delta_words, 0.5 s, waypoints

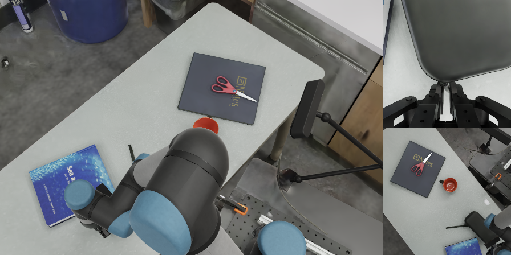R -283 1267 385, 0 100 0, 68 0 -74, 7. Camera 1304, 0 86 51, 100 0 0

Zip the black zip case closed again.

R right 7 down 1 near 4 cw 2 close 7
